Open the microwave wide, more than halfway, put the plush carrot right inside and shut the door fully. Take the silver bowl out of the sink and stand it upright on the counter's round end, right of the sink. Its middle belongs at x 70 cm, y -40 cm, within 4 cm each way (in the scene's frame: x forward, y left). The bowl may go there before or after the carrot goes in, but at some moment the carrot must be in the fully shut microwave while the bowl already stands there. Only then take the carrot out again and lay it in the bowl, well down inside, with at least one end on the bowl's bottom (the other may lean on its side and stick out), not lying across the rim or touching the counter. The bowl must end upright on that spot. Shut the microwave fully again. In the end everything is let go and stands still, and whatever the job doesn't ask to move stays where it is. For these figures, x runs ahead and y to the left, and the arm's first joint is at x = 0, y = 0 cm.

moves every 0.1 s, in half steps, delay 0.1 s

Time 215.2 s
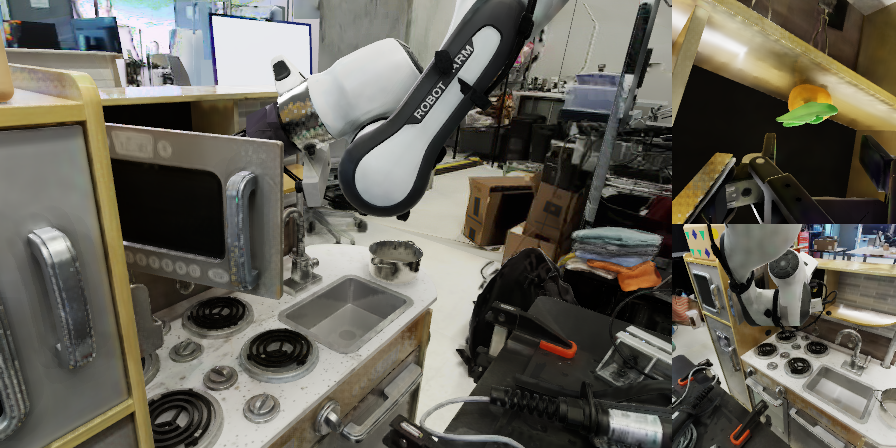C521 R448544403415549518491521403065e577456359

R440540514
R430546522
R434544528
R436542526
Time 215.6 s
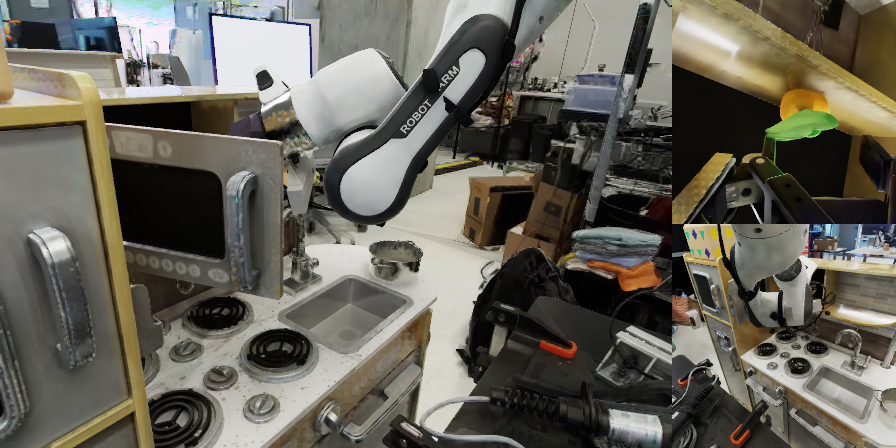C521 R442548403414549515494520402065e575463361

R440538524
R442534522
R456524520
R470516516
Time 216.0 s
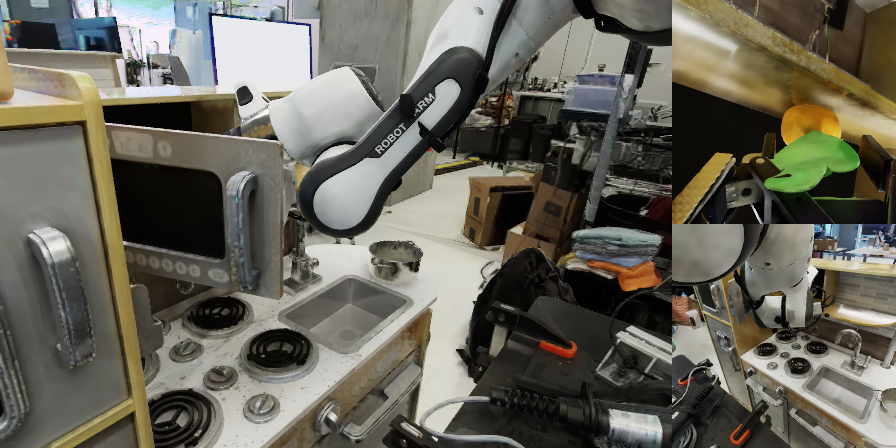C521 R435552404414549515494519402065e573472363

R484510514
R490506512
R492504508
R492504506
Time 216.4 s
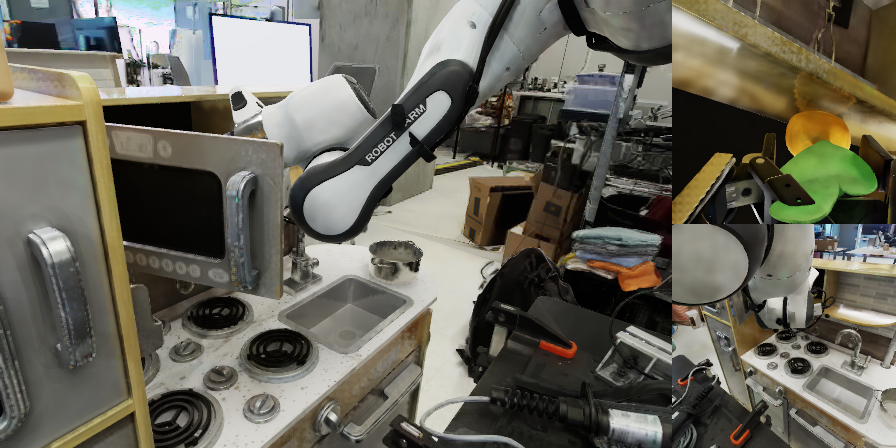C521 R433554406414548515493519402065e572476363

R494504504
R496504502
hold
hold
